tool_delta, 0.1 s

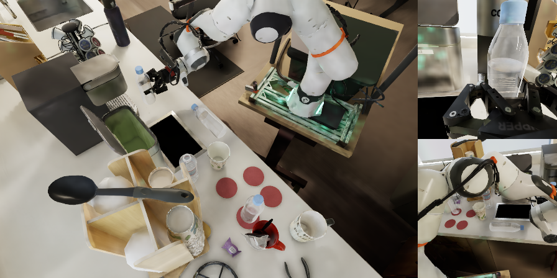R -305 792 757, -84 14 -53, -53 -3 84, 60. Camera 923, 0 85 52, 100 0 0

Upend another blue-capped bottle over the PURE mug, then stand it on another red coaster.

R522491492502502502461
